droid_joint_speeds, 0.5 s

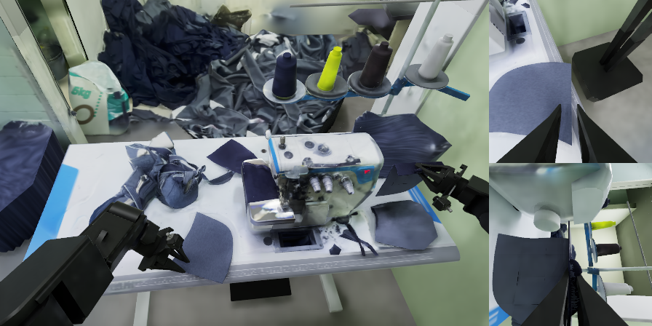R joints -33 45 36 -51 33 -13 -45, 575 -392 173, 79 61 -6, 8 -1 100, 8. L joints 53 -40 -74 56 -35 -67 62, 417 265 39, -26 -68 -69, -93 37 -1, 24. Camera 121 178 739, 66 -11 -74, -12 -99 5

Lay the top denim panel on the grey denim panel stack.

[0.49, 0.33, 0.04, -0.53, -0.16, 0.33, 0.24, 1.00, 0.00, 0.00, 0.00, 0.00, 0.00, 0.00, 0.00, 0.75]
